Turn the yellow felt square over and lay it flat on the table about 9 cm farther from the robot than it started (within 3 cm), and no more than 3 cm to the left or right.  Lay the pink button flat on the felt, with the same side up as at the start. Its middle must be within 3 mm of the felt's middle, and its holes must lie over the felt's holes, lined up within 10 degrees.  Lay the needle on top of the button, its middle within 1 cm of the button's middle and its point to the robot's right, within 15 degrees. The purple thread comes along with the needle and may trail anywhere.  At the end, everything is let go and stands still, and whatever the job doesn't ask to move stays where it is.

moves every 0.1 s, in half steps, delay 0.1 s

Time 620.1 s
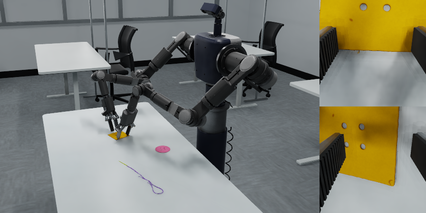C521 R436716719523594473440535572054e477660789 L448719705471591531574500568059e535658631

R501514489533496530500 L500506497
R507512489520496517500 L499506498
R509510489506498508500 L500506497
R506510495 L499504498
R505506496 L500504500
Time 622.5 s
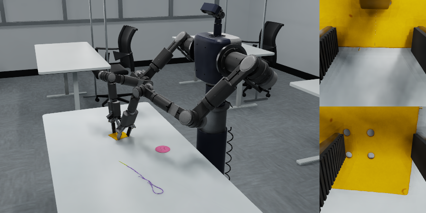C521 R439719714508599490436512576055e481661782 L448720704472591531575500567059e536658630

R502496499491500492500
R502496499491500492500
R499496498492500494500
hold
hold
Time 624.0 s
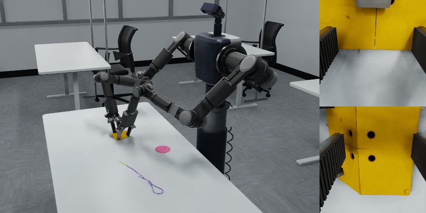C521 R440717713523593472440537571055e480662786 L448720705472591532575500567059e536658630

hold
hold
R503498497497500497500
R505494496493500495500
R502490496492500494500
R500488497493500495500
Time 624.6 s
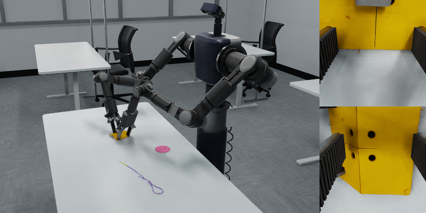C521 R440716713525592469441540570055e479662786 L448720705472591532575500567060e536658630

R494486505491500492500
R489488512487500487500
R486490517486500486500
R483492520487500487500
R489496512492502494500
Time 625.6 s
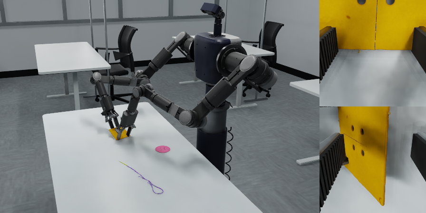C521 R438713715535583458446555563055e476660790 L448720705472591532575500566060e536658630

R503500497500500500494
R506502498500500500494
R506500495500500500488
R506498495500500500488
R505496493500500500488
R505498493500500500488
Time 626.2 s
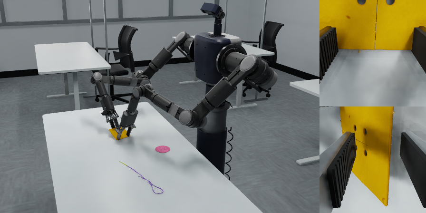C521 R438713715535583457446555564036e477660790 L448720705472591532575500566060e536658629

R505498496500500500488 L505492496
R503498497500500500488 L509486492
R500484497504496502488 L511474473499500498500
R499470498507494505488 L511466454495500497500
R493446495514484517491 L507468427492500494500
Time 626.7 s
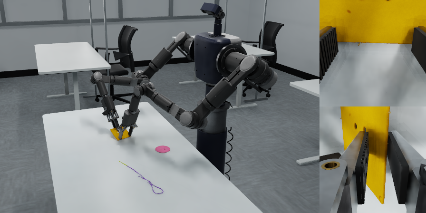C521 R440712714536584459446555564016e477660789 L451718703473591531575499566060e536659628

R492434494522476526494 L504472408489498491500
R486434483529466538495 L500480388485496489500
R482444478535460549500 L497484380485498489500
R478458471535456557500 L496484376484498487500
R477474470532452560500 L497484375484498487500
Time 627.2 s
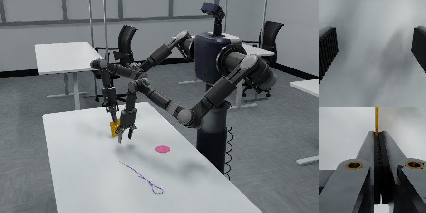C521 R436698712513599490417516554001e472647779 L453712675483597520574499567060e533652616

R480492473526452562504 L497484378484498487500
R483504473523454565500 L498484376483496486500
R485518479518454566500 L497486380484496487500
R486524480513452565500 L498488385485498489500
R491538489507454562500 L500498409487498490500
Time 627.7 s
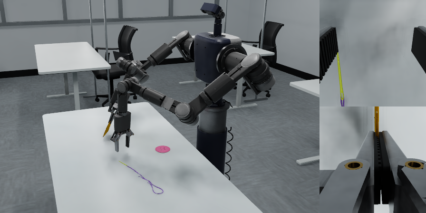C521 R430697705455589504412454514001e475649777 L453710645496600505573499568060e529641608

R496548495503458560500 L498506432491498492500
R505556503502468546500 L499512464496498495500
R514560507502476530500 L500514487
R516552507500488516500 L500510497
R518548509502496506500
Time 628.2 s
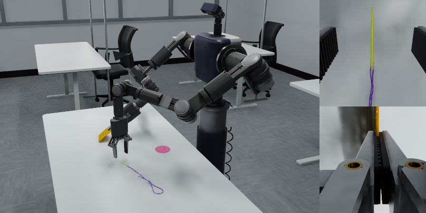C521 R430708703423562487438422491001e478661793 L453711633501600500572500569060e528637605

R515532503
R511520501e499498498
R506508501e494494499
hold
hold
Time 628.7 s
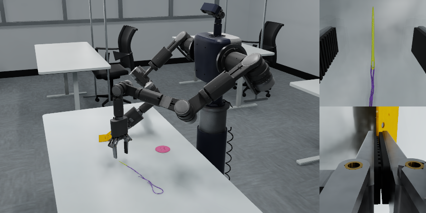C521 R432714704422561487440421489001e479663795 L453711633501600500572500569060e528637605

hold
R500498500500500500540
R497494500500500500540
R507496502500500500535
R518498503500500500516
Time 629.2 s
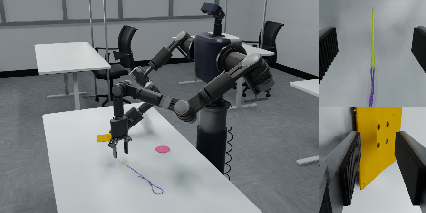C521 R432714704422561486440421489034e479663795 L453711633501600500572500569060e528637605

R537498503500498497505
R549494506502496493500
R567488496508492478500e486480486
R580480483510488465500e478466471
R588478458510486463500
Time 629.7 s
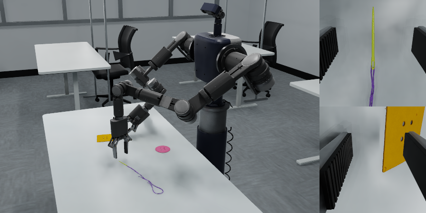C521 R446713705431571487431430483043e479662792 L453711633501600500572500569060e528637605

R599492444510488463500
R608500433509488461500
R613504432511486460500
R614504434512486461500
R615506432512488461500
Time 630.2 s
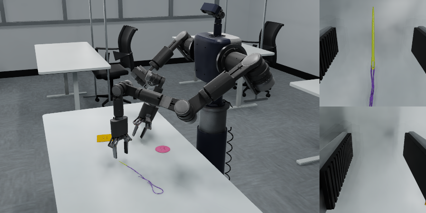C521 R472713692462592490414461467043e483658775 L453711633501600500572500569060e528637605

R615506432511488460500
R615504432511486460500e541472419
R598508442510488465500e535472432
R575512453509492474500
R545516473504496486500
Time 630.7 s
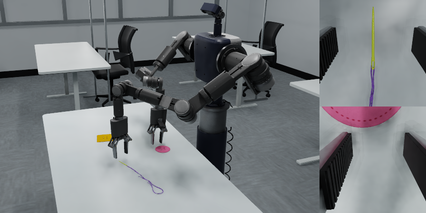C521 R499716677495600498411495455043e492653757 L453711633501600500572500569060e528637605

R521516488501498494500
R506510498
hold
hold
hold
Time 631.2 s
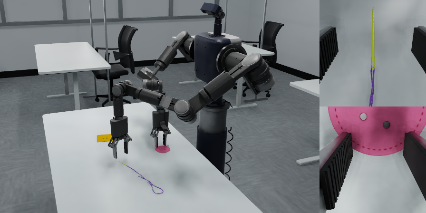C521 R503718674500600499411499454043e495652753 L453711633501600500572500569060e528637605

R500504500500500500531
R499510498502500499531
R500514497502500499522
R502518499502500499506
R500514500
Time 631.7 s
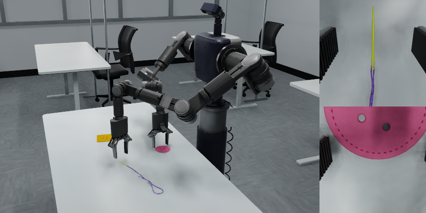C521 R503721674501600499411500454073e496652753 L453711633501600500572500569060e528637605

R498512501e490494506
R498506501e488494505
R497502503
hold
hold
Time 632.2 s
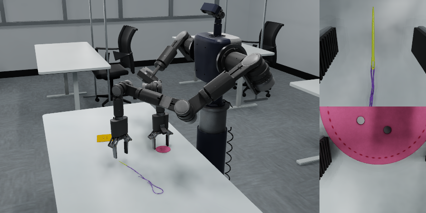C521 R503722673501600499412501453074e495652753 L453711633501600500572500569060e528637605

R498498501500500500490
R497496500500500500490
R499496498498500501491
hold
hold
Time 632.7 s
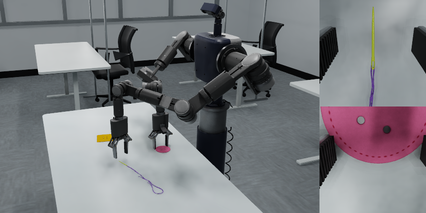C521 R503722673501600499412500453067e495651753 L453711633501600500572500569060e528637605

R502498499
R498494501500500500507e487486500
R494492505e483484504
R476484512
R470478517
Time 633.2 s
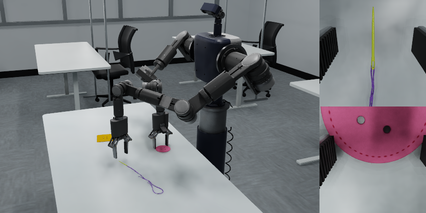C521 R503721674501600499412500453067e492650754 L453711633501600500572500569060e528637605

R449480529
R430484540
R407492551
R395496559500500500500
R388498559
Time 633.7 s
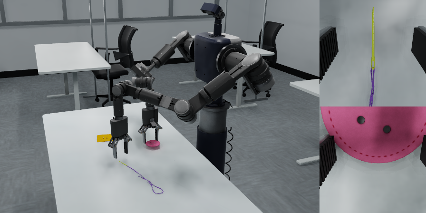C521 R487717684501600499412500452067e483648763 L453711633501600500572500569060e528637605

R386498556
R386498554501500502500
R386498554
R386496548
R384496545
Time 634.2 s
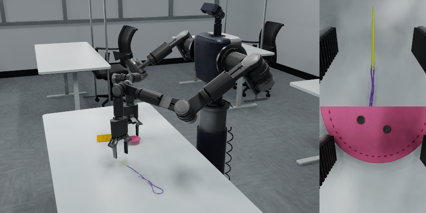C521 R458717697501600500413500451067e473644775 L453711633501600500572500569060e528637605

R383496541500500500500
R383496538
R390496534
R396498532
R424504522
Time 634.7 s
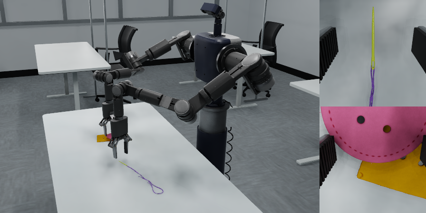C521 R429717707501600500414501450067e467635778 L453711633501600500572500569060e528637605

R449510511
R478514505
R495514504
R501508502
hold
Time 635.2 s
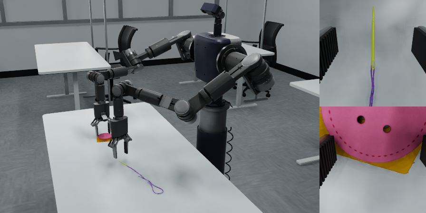C521 R419719710501600499413500451067e466631776 L453711633501600500572500569060e528637605

hold
hold
R499504498 L506508492500502500494
R499506498 L513516484500502500494
R500506500 L517526480500500500488
R502506499 L519534479499500498488
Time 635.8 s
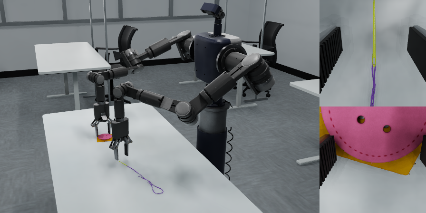C521 R419720710500600500413500451067e466631775 L455713631500600500573500569052e529639603

R502506499 L514530486499500498488
R502504499 L505524493500500500488
L502516499500500500488
L501510502500500500488
L500504503500500500488
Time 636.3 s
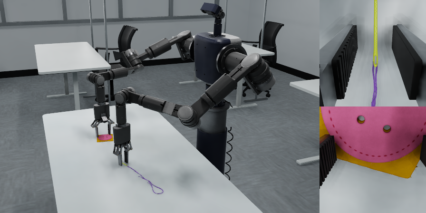C521 R419721710501600500413500451067e467631775 L456719628501600500573500569028e531643601

L501500502500500500491
L501500502500500500495
L501502502
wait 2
R500500500500498500514 L503502500500500500495
R500500500500498500508 L503502500500500500495
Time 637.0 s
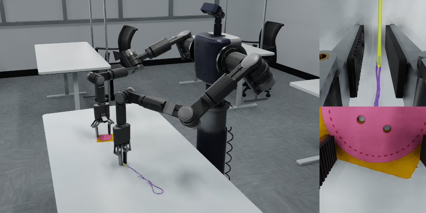C521 R419721710501600500413500451067e467631775 L456719628500600499572501569017e532643601

R500500500500500500507 L501502502500500500495
L501502502500500500494
R498490501 L503502500502500499495
R498482501 L501500502502500499495
R502472522 L501494504502500499495
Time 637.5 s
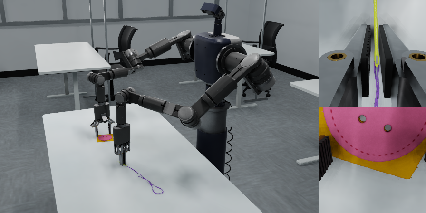C521 R420720710501600500413501450073e466632777 L456719627499600499572501569007e532643601

R509464542 L497488505500500500495
R514462582 L492480512
R520462611 L493474519
R519464632 L481472539502504506500
R519462635 L471476556505506509506
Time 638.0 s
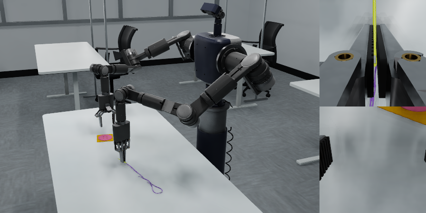C521 R425709726501600499414500450073e462635797 L455716631500600500573500569002e530642603

R518464631 L464486579507510515500
R519464625 L460492596509514521500
R513474593 L458496606511516522500
R506484563e509506555 L456498607511514522500e503528544
R504492530e506508523 L458498608511514522500e503526547
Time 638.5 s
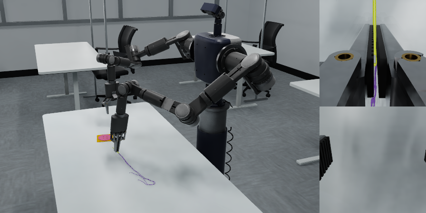C521 R430701754501600500413500450073e462636825 L444712652483598508579509561002e529643610

R502498509 L459498613512516521500
L458498608511516522500
L456498607511516522500
L458498608511516522500
L456498607511514522500
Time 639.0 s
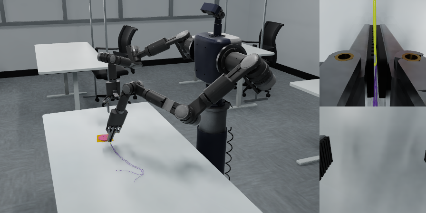C521 R431700756501600499413500450073e462637827 L431711680464591521584521551002e530648620

L463502596510514518500
L471506584507512515500
L481512555506508510500
L490520535502504506500
L496518514
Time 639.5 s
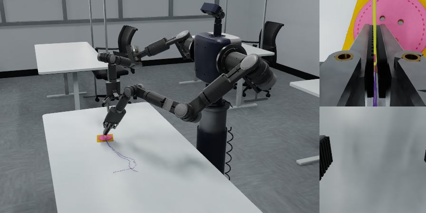C521 R431700756501600499413500450073e462637827 L423712700454583531585530544002e530650629

L502514506
L501506502
hold
hold
hold
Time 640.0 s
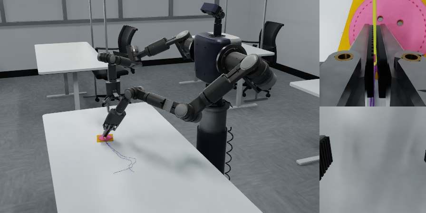C521 R431700756501600499413500450073e462637827 L422714701454583531585530544002e530650631

hold
hold
hold
hold
hold
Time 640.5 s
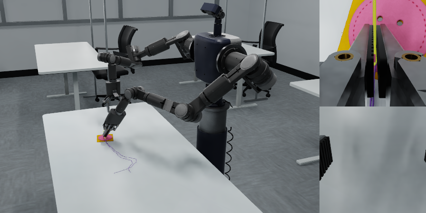C521 R431700756501600499413500450073e462637827 L422714701454583531585530544002e530650631

hold
hold
hold
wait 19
L503500500
L506502498
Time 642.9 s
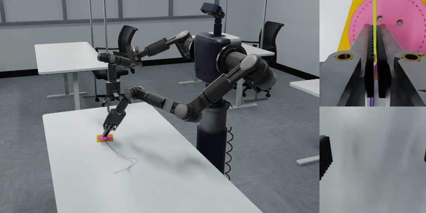C521 R431700756501600499413500450073e462637827 L422714701454583531585530544002e530650631

L507502499
L507504499
L504502502
hold
hold
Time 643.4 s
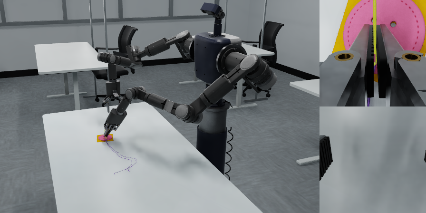C521 R431700756501600499413500450073e462637827 L424714702454583532585530544002e531651630

hold
L500498500500500500540
L498496501500500500540
L500488500500500500540
L499482498500500500540
L499462498501500502531
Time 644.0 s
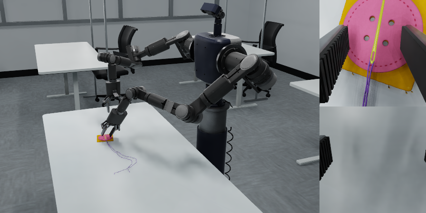C521 R431700756501600499413500450073e462637827 L424714702454583532585530544049e531651630

L500446497501500502519
L502432496500502500506
L502422496
L499434498
L499454498
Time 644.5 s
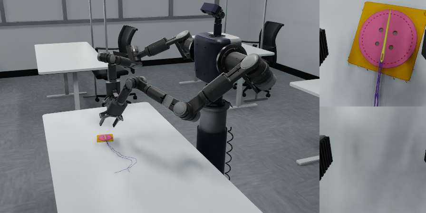C521 R431700756501600499413500450073e462637827 L425699702455583532585530543073e529647628

L499478498
L499492498
hold
hold
hold
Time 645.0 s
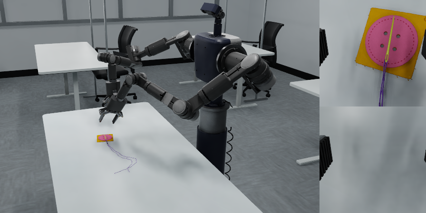C521 R431700756501600499413500450073e462637827 L425695701455583532585530543073e528645628

hold
hold
hold
hold
hold
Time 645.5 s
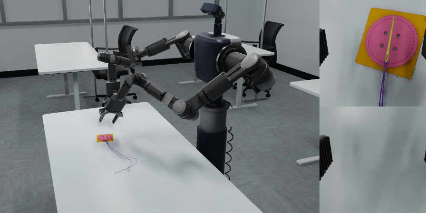C521 R431700756501600499413500450073e462637827 L425695701455583532585530543073e528645628

hold
hold
hold
hold
hold
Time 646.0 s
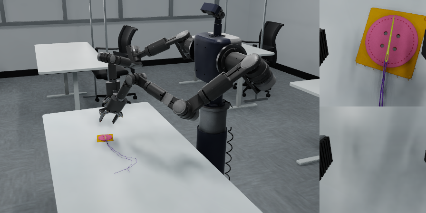C521 R431700756501600499413500450073e462637827 L425695701455583532585530543073e528645628

done
